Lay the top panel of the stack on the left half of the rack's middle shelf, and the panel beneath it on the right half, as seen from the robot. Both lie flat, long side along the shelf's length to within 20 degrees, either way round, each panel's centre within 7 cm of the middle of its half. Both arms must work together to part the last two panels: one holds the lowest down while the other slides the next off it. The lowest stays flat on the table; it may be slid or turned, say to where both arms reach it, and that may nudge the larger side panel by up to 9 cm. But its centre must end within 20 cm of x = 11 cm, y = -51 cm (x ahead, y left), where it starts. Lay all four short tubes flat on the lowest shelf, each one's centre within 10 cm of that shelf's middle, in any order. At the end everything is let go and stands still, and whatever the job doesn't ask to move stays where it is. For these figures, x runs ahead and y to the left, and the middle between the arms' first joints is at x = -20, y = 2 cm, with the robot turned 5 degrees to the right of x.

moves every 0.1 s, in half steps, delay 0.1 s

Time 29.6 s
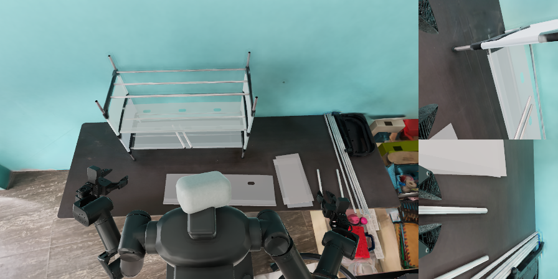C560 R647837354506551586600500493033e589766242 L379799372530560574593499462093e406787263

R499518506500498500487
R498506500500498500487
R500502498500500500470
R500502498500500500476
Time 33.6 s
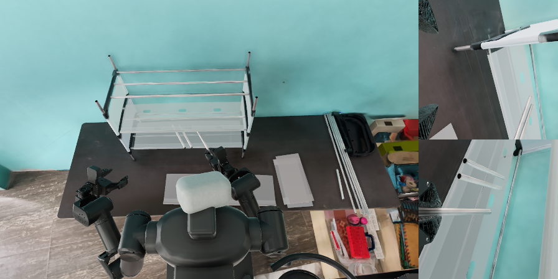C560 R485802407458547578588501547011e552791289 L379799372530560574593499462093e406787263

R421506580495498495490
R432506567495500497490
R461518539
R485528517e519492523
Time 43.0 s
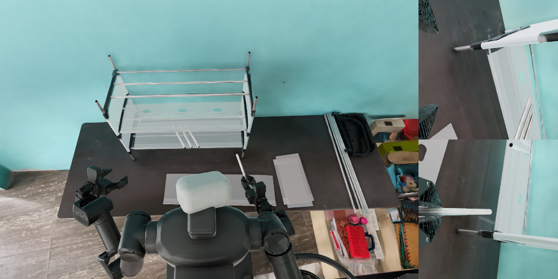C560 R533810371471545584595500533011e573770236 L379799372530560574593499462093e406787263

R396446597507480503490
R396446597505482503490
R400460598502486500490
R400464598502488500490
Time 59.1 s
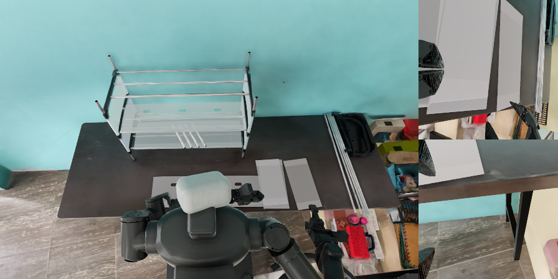C560 R628850328508573568490568428093e594745229 L567839348584552516518501402000e434784313

R526504488 L496508499
R524504489 L496508499
R522504489e498506500 L496508499
R522504489 L496508499
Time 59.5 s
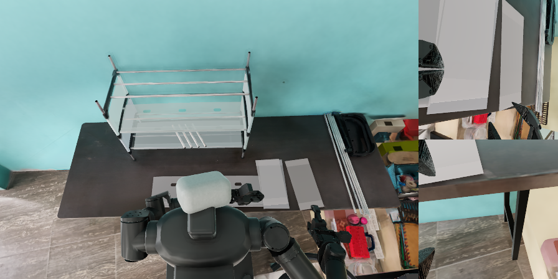C560 R631850328508573568490568428093e595745230 L567839348584552516518501402000e433784314

R522504489 L496508499
R518504490 L496508499
R514502491 L496508499e496494511
R511498492 L496508499e497492513
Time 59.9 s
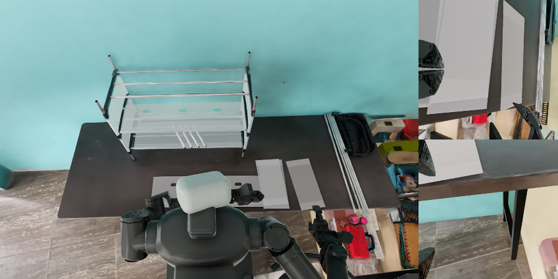C560 R632850328508573568490568427093e595745230 L567839348584552516519501402000e433783315

R511496492 L496508499
R507492494 L496508499
R505490497 L496508499
R504488499 L496508499
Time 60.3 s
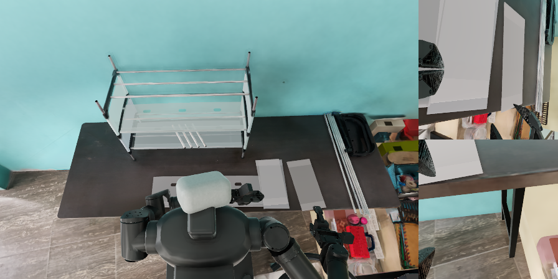C560 R633850326509574566490567426092e595744229 L567839348584552516518501402000e433783316

R503488504 L496508499
R503486505 L496508499
R504484507 L496508499
R504484509 L496508499
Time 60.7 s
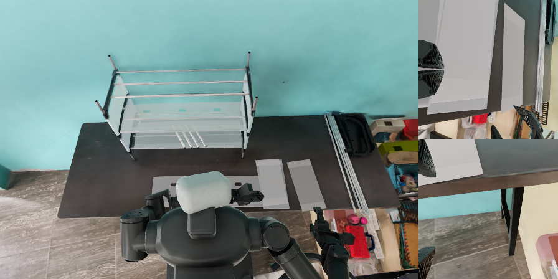C560 R633849325509575566490566426090e594744229 L567839348584552516518501402000e433783316

R504488509504498497514 L496508499
R504490509 L496508499
R504492507 L496508499
R502492508 L496508499
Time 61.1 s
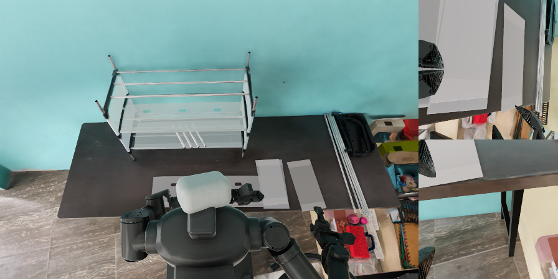C560 R633849325509574566490567426092e594743228 L567839348584552516518501402000e433783316

R502492508 L496508499
R502492508 L496508499
R503496504 L496508499
L496508499
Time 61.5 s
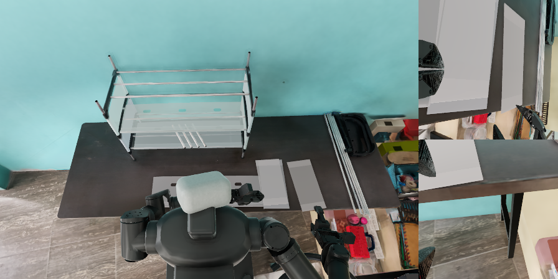C560 R634848326509574567491568427092e594744229 L567839348584552516518501402000e433783316

L496508499
L496508499
L496508499
L496508499
L496508499
R492500528 L496508499
R483500555 L496508499
R468498574 L496508499
R470500574 L496508499
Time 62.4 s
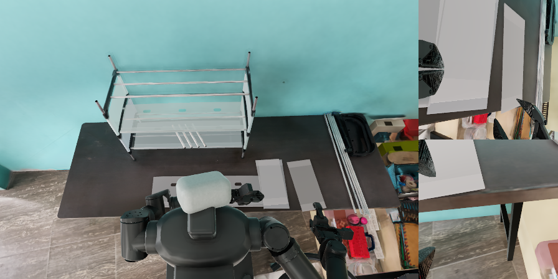C560 R632848334510574567491567427092e595746231 L567839348584552516518501402000e433783316

R479510545 L496508499
R488518519 L496508499
R496522499 L496508499
R498516500 L496508499
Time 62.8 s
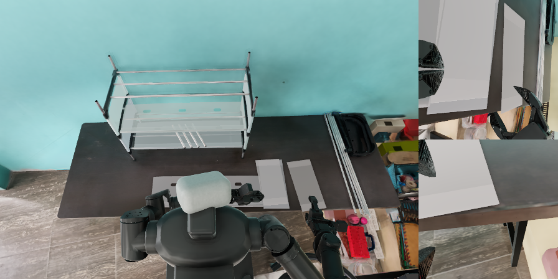C560 R630850340509573567491568427092e596749233 L567839348584552516518501402000e433783316

R501508475 L496508499
R505508444 L496508499e498494511
R509508427 L496508499e498494511
R509506427 L496508499
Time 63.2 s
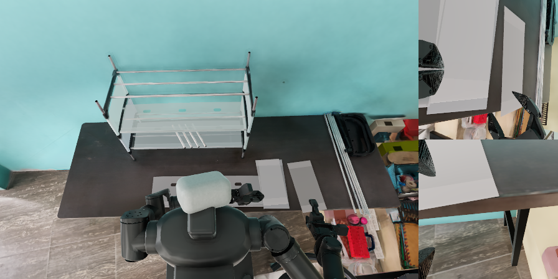C560 R630850333509573568492569428093e594748231 L567839348584552516518501402000e433782317

R504492452e483484475 L496488499
R503478477e486488480 L496468499
R500480498 L500470500
R498492502 L511472502
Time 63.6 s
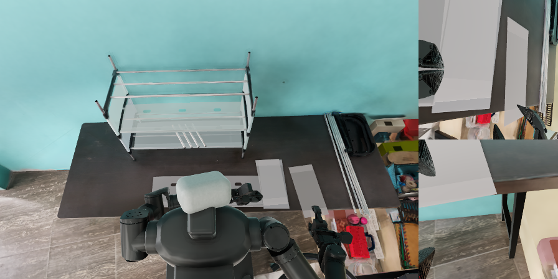C560 R631848327509573567492568427093e592745227 L566837348583554516519501402000e432781318

R496500499 L510484500
L510484498
L510484498
L510486498
L506492499
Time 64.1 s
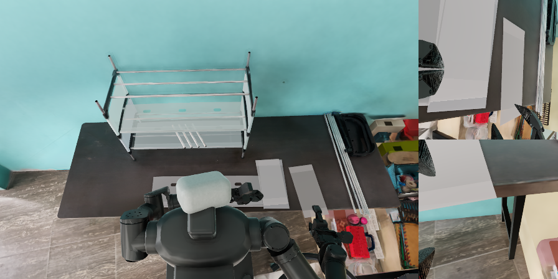C560 R631848327509574567491568427093e592745227 L566836348583553516518501402000e432781318

L504494499
hold
hold
hold
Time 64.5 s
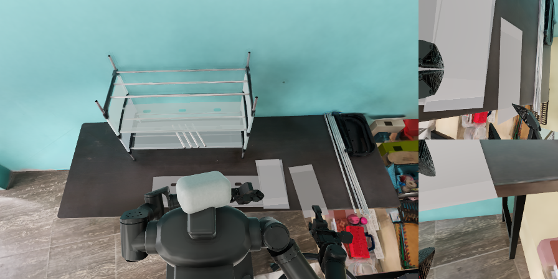C560 R631848327509574567491568427093e590745226 L567835348583553516518501402000e431781318

hold
R497496496507514494491 L477488497
R496492493516526489491 L453478491
R481488490527540482482 L410466498502496500500
R482482491534550477486 L380456504502490498500
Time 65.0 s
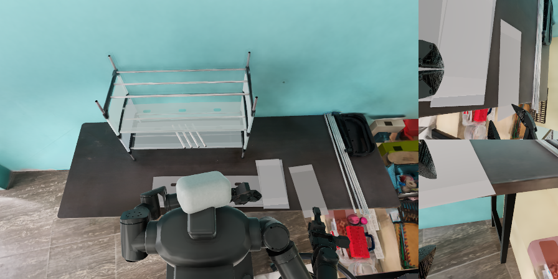C560 R632846324528565571486576436083e579750222 L558830347584552517519501402000e421781316

R471484496538554476478 L361464529503476495500
R474484501538554476484e377574515 L359476548505466493500e380496423
R471488510538554476475e408576539 L356486554502462491500e392494410
R470492514538552476482 L356486554502462491500
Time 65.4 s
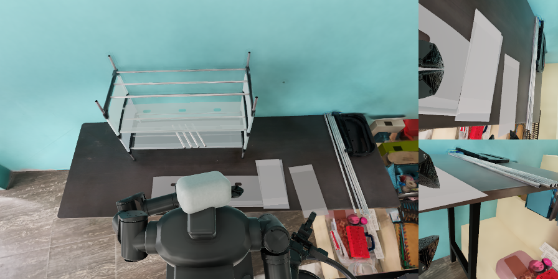C560 R630841321567537565483592465060e555764223 L531824355581547536539502408000e399778307

R467498519538552476474 L354486557505462493500
R472500520536552476482e490586598 L356486554505462493500
R475500526529538482481e500566588 L355488548501462494500e429462425
R481498526520526488489 L354490543501462496500e436458426
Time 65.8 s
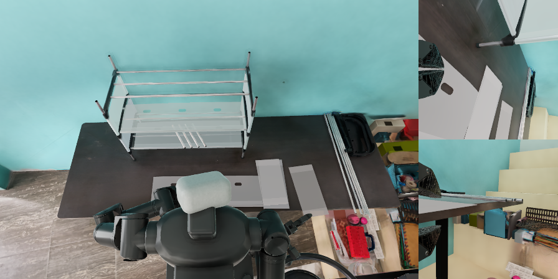C560 R625840322590510542492600494034e549778237 L503820367571541557562502422000e382771293

R492498512509514494476 L351488539502464498500
R496500509504504499480 L350490533500466500500
R500498500500500498476e535498499 L346490528498466502500
R500496500500500498485e543496499 L347490519496466503500
